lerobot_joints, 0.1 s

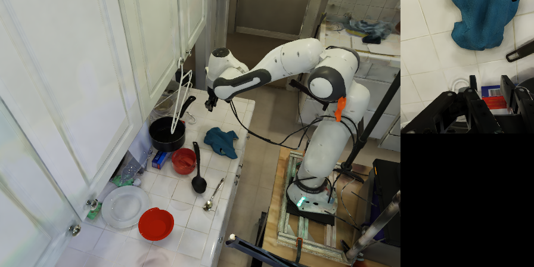R joints -10 -3 -11 -130 -6 137 -2, 506 -209 233, 11 -11 -99, 21 97 -9, 30. Camera 229 827 1214, 21 -64 -74, -95 -31 0
{"j1.pos": -10.0, "j2.pos": -2.9, "j3.pos": -11.0, "j4.pos": -130.5, "j5.pos": -6.2, "j6.pos": 136.6, "j7.pos": -1.9, "grip.pos": 36}

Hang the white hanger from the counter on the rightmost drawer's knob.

{"j1.pos": -11.1, "j2.pos": 1.5, "j3.pos": -12.1, "j4.pos": -130.6, "j5.pos": -2.7, "j6.pos": 145.1, "j7.pos": -6.5, "grip.pos": 36}
